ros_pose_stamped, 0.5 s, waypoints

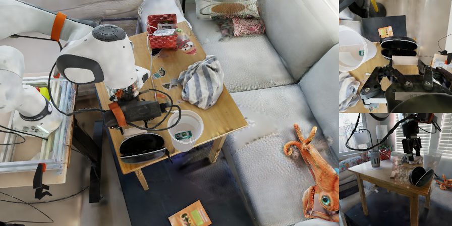R 448 -219 124, 3 -26 -97, -98 -18 1, 75. Camera 539 -530 838, 3 45 -89, 100 -8 0
pose: {position: {x: 0.4482, y: -0.2187, z: 0.1242}, orientation: {x: 0.761, y: -0.636, z: 0.095, w: 0.089}}
gripper: {position: 0.0749}

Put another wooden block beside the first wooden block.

pose: {position: {x: 0.3939, y: -0.1037, z: 0.0788}, orientation: {x: 0.878, y: -0.450, z: 0.137, w: 0.094}}
gripper: {position: 0.0598}
